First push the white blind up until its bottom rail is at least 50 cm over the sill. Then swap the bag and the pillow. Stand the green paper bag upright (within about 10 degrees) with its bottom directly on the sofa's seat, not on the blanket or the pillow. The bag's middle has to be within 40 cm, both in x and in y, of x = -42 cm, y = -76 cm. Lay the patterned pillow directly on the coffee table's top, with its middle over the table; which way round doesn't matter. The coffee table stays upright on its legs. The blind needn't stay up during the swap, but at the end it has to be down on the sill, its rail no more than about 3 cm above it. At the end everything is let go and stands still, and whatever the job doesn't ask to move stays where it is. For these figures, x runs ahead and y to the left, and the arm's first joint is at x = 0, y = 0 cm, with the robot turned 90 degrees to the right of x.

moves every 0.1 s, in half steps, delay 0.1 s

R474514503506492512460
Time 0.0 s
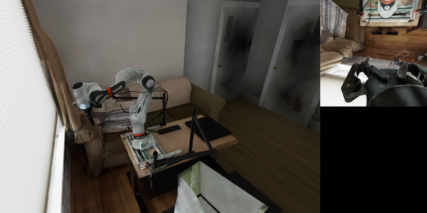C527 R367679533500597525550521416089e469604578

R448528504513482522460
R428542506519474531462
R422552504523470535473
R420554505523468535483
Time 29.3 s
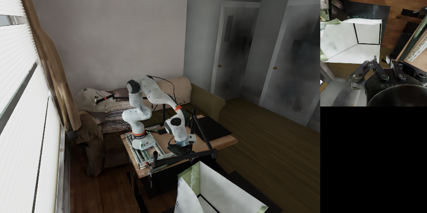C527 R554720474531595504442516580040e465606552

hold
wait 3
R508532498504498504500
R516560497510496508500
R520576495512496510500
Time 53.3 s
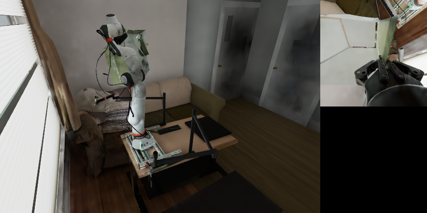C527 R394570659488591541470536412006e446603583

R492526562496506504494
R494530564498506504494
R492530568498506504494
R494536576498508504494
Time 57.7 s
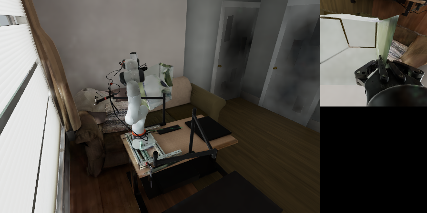C527 R432661737503595530423521440006e441606598

R505554530500504504494
R507558534502504504494
R509560536502502506494
R513568540500502506494
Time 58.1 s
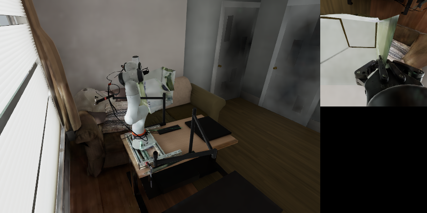C527 R436672740502596529420519443006e438608601

R509554534
R509556540502500506494
R507558544502500506494
R510566548502500508494
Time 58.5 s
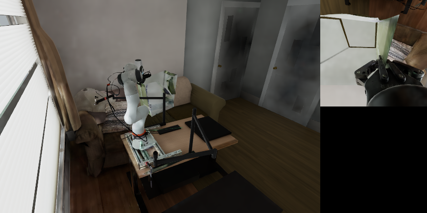C527 R441682743501596527418516445006e435610606

R507552542502498506494
R509554546502498506494
R508554552502496506494
R510560558502496508494
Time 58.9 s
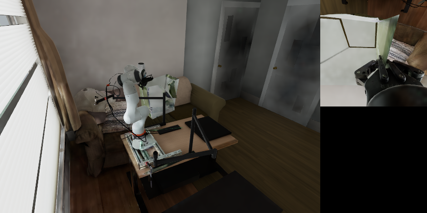C527 R446694747498597525417512446006e433615613

R506544554502496506494
R508548558504496504494
R506552562504496506494
R506560566504494506494
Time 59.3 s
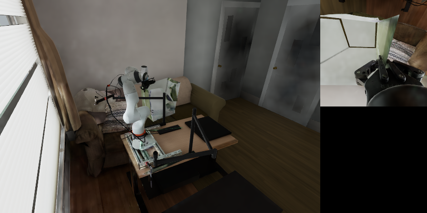C527 R450703751496597524417510446006e432618619

R502548558504494506494
R504554558504494506494
R502558560504494506494
R502566562504494506494
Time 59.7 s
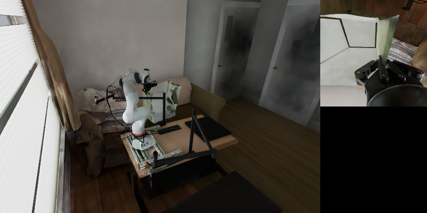C527 R454713755493597523417507445006e433624626

R498552556504494506494
R496560554504494504494
R494564554506494506494
R492570552506494506494
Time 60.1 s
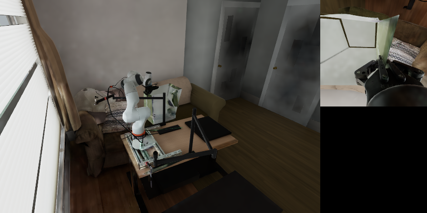C527 R458724759491597523417505444006e434630632

R490560548506494504494
R487554542506496504494
R483546539506496504494
R479538537506496504494
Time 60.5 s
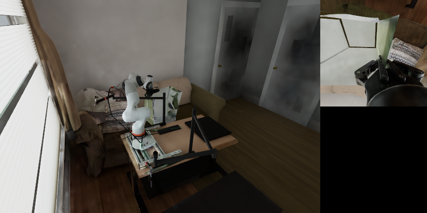C527 R460734762490597522417504444006e435635637

R479532535506496504494
R479524533506496504494
R479518531506496504494
R479514531506496504494
